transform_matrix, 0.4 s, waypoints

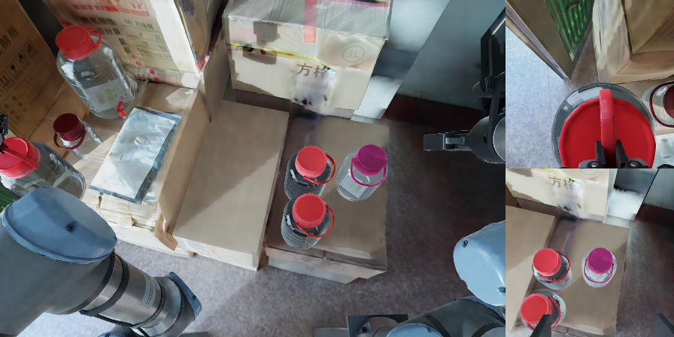R 372 -375 1273, 47 -1 -88, -1 -100 1, 87. L 499 665 1096, 9 24 -97, 93 -37 0, 13. Camera 60 6 1832, 43 0 -90, -3 -100 -2
right matrix: 0.883 -0.015 0.469 0.372 -0.010 -1.000 -0.014 -0.375 0.469 0.008 -0.883 1.273; gripper: 0.087
left matrix: 0.360 0.928 0.094 0.499 0.898 -0.372 0.236 0.665 0.254 -0.001 -0.967 1.096; gripper: 0.013

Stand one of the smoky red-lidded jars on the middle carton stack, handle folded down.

left matrix: 0.466 0.876 0.128 0.437 0.847 -0.483 0.222 0.567 0.256 0.005 -0.967 1.176; gripper: 0.000
